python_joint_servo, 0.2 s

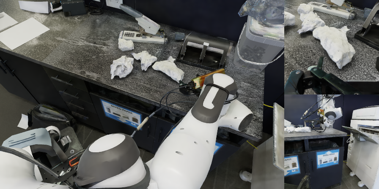R joints -42 62 53 -82 29 129 69, 759 131 94, 18 91 -38, 98 -18 4, 88. Camera 271 -220 749, 32 49 -81, 84 -54 1
arm.servo_j([-0.740, 1.083, 0.931, -1.438, 0.502, 2.247, 1.197])
arm.gripper.move(0.088)

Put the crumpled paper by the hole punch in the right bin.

arm.servo_j([-0.695, 1.091, 0.896, -1.375, 0.461, 2.180, 1.249])
arm.gripper.move(0.087)
